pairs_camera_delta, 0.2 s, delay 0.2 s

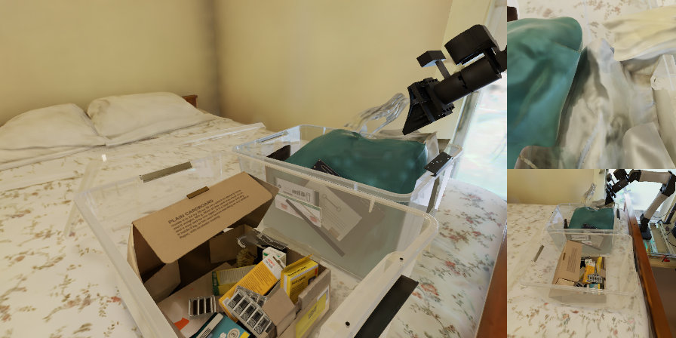R 418 -106 706, -50 34 79, 75 -28 60, 74. Camera 445, -1 -91 -41

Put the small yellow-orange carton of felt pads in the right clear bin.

position x=-28 y=-38 z=-48 rotation rx=-3.5 ry=-4.8 rz=-7.9 grip=-4
